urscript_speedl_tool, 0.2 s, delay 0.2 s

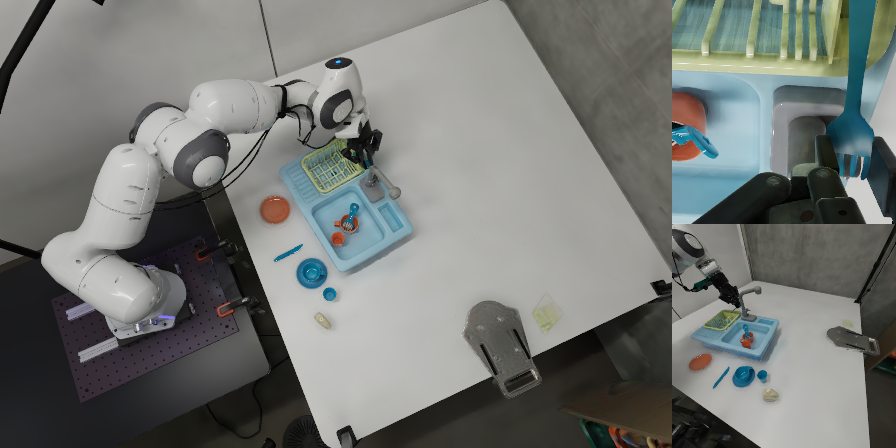R 94 1280 553, 25 89 -39, 83 2 56, 22. Camera 1449, 0 96 27, 100 0 0

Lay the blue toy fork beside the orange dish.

speedl(in_tool([0.219, -0.174, -0.070, -0.22, 0.24, -0.94]), a=5)
rq_move(254)
